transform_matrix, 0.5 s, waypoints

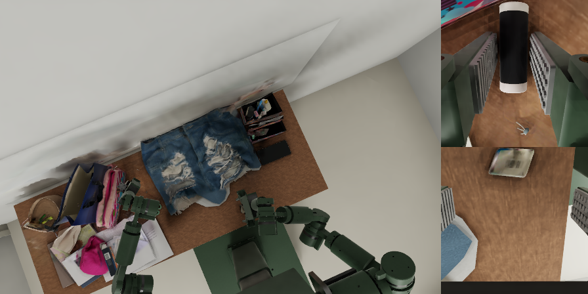R 320 -64 69, -10 22 -97, -99 12 12, 84. L 606 346 21, 21 15 -97, 57 -82 0, 25. Camera 484 -30 1458, 9 -4 -100, -40 -92 0
right matrix: -0.139 -0.986 -0.096 0.320 -0.969 0.115 0.220 -0.064 -0.205 0.123 -0.971 0.069; gripper: 0.084
left matrix: 0.791 0.574 0.212 0.606 0.553 -0.819 0.152 0.346 0.261 -0.003 -0.965 0.021; gripper: 0.025

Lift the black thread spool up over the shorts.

right matrix: -0.140 -0.986 -0.095 0.320 -0.968 0.116 0.221 -0.064 -0.207 0.123 -0.971 0.069; gripper: 0.085
left matrix: 0.792 0.573 0.213 0.606 0.552 -0.820 0.153 0.346 0.262 -0.004 -0.965 0.021; gripper: 0.015
